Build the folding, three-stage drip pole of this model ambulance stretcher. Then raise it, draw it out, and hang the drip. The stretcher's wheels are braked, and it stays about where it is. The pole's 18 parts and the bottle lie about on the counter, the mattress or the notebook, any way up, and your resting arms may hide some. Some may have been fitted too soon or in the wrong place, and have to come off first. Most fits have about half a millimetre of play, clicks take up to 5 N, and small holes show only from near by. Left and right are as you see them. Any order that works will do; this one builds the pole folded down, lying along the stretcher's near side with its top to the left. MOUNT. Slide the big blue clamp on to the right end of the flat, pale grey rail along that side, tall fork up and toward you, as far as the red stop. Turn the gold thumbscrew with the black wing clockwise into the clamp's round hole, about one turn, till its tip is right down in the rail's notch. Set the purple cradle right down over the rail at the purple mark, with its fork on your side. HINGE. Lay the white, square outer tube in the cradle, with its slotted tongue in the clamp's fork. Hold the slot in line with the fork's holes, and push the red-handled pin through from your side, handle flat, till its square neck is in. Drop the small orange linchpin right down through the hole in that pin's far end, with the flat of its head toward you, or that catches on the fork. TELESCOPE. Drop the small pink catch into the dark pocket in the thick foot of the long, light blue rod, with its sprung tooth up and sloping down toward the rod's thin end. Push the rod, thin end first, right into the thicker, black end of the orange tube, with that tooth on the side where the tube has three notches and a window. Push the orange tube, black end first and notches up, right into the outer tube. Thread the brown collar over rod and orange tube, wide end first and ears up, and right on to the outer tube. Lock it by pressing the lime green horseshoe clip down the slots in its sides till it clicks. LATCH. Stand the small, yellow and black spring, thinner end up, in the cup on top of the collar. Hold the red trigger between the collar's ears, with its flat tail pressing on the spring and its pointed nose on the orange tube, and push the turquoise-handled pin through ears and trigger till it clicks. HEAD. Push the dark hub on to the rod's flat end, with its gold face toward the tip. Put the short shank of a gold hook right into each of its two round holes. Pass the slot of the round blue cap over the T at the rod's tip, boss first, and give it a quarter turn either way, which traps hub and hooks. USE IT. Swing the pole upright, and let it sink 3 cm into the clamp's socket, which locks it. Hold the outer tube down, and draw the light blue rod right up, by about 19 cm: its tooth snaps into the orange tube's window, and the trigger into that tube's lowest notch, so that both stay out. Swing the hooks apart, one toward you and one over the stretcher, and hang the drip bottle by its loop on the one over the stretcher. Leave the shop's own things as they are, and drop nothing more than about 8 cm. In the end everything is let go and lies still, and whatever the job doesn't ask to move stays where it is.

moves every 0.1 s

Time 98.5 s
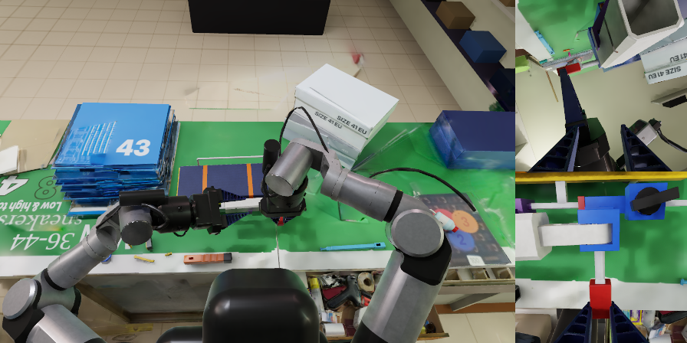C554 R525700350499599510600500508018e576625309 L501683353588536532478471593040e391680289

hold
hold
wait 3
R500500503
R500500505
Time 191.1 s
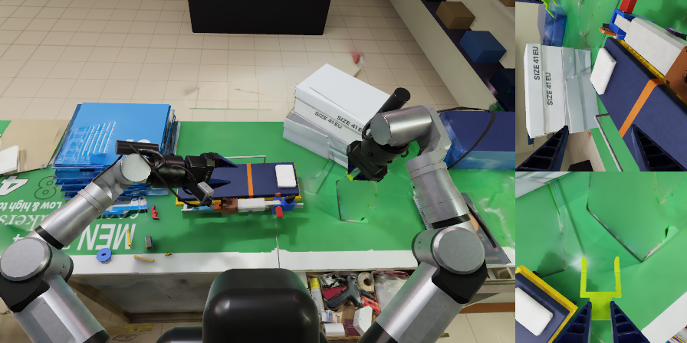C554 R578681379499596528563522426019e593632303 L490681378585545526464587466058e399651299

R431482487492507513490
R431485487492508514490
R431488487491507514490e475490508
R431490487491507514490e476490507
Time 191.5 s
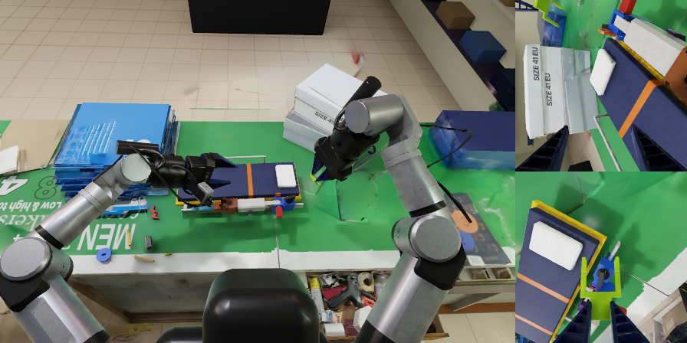C554 R549675373481597516550523417019e583629308 L491681378585546526464587466058e399651300

R434494488491509513490 Le500494498
R432497486490509514490 Le500494498
R430500485489509516490
R430502486489509517490
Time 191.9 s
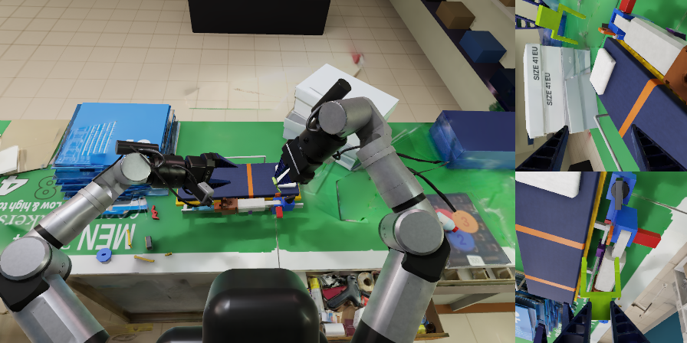C554 R517674367459591505529518406019e577630311 L491681378585546526464587466058e399650299

R438505487488509517490
R444507487488509517490
R458509490489509516490
R468510491490508515490
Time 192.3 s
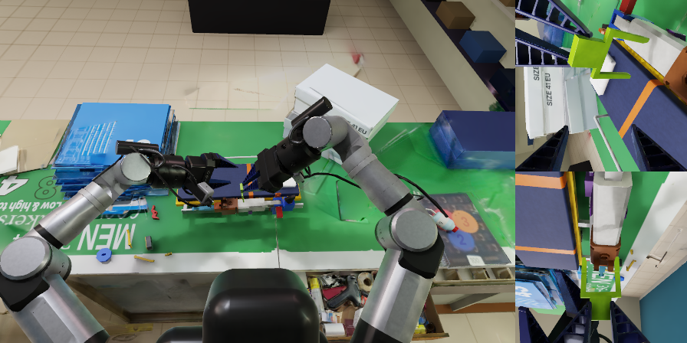C554 R496677363439579498513507401019e579635313 L491681378585546526464587466058e399650299

R484512496494505509490e510507499
R493515497497502504490e506504499
R499509500
R499503499
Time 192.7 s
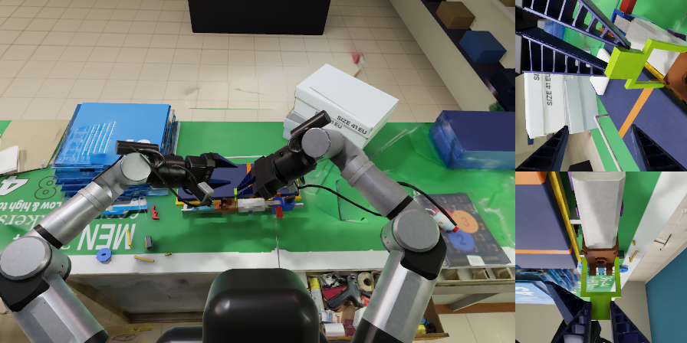C554 R493681362434575496509503400019e581638313 L491681378585546526464587466058e399649299

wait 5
R501500500
R503501500
R503502500500500501490
R501501500
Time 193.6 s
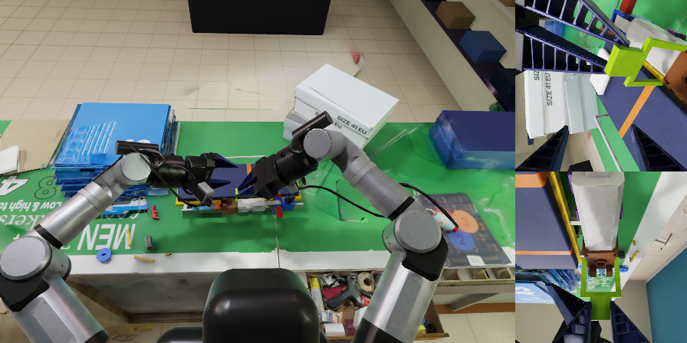C554 R494682362434575497509503400019e582638313 L491681378585546526464587466058e399649299

hold
R499501500
R499504500
R500505500
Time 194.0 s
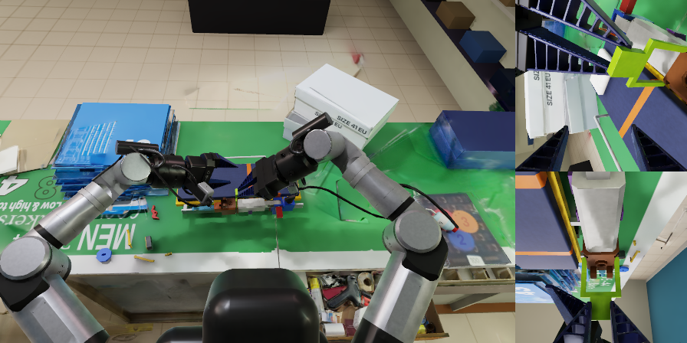C554 R494682362433574497509503400019e583638313 L491681378585546526464587466058e399649299

R500503500
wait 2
R499501500
R499501500
R498500499
R498502499
R499504500
